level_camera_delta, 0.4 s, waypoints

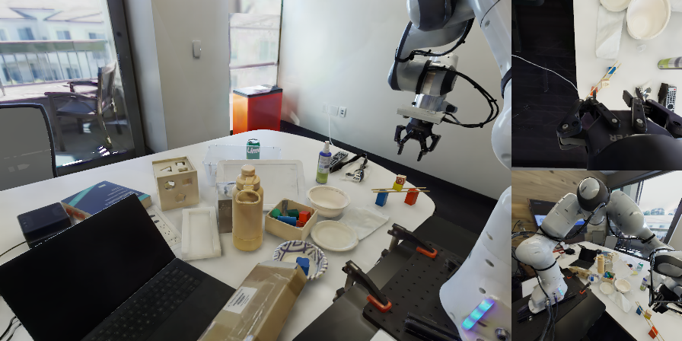R 565 428 938, -10 99 -9, -69 0 72, 64. Camera 632, 1 47 88, 100 -3 0

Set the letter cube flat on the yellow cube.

done
